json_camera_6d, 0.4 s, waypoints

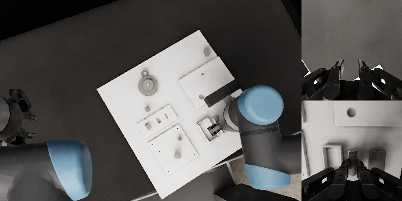R 210 66 795, 0 21 98, 85 -51 11, 14. L -273 57 610, 0 21 98, 6 -98 21, 28. Camera 833, 0 -21 -98
{"right": {"position": [0.210, 0.066, 0.795], "rotation": [-0.524, -0.833, 0.179, 0.852, -0.513, 0.108], "gripper": 0.014}, "left": {"position": [-0.273, 0.057, 0.610], "rotation": [-0.998, -0.056, 0.014, 0.058, -0.977, 0.207], "gripper": 0.028}}

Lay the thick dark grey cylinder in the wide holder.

{"right": {"position": [0.211, 0.064, 0.786], "rotation": [-0.524, -0.833, 0.179, 0.852, -0.513, 0.108], "gripper": 0.026}, "left": {"position": [-0.273, 0.057, 0.610], "rotation": [-0.998, -0.056, 0.015, 0.058, -0.977, 0.207], "gripper": 0.028}}
